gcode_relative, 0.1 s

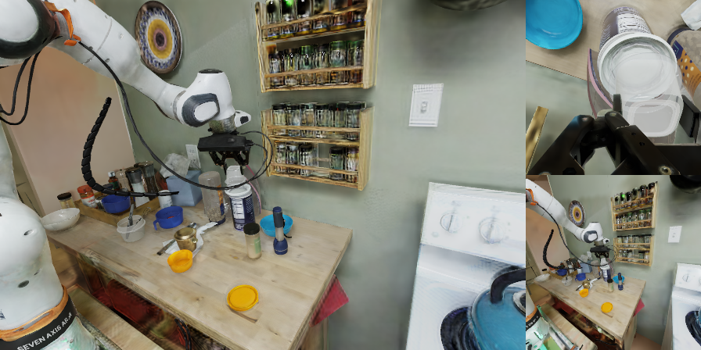R 603 -35 222, 25 11 -96, -38 92 0, 54. Camera -72 -617 540, 77 53 -36, 54 -84 -8

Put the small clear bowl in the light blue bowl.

G91 G1 X-1.6 Y-13.5 Z2.2 A-0.2 B-0.1 C-2.1 S14.0
